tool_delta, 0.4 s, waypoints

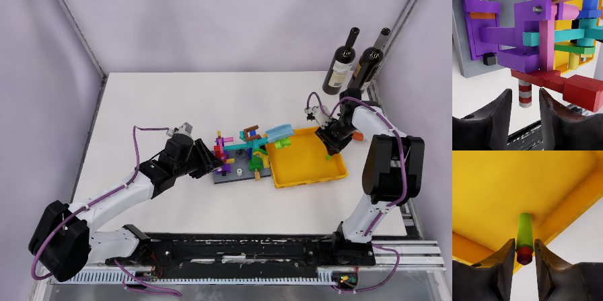R 340 904 507, -18 97 18, 70 -1 71, 22. L -54 831 417, 53 62 58, 71 -70 9, 26. Camera 970, -2 87 49, 100 3 0

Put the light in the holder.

R505500483500500500478 L505500487500499500501
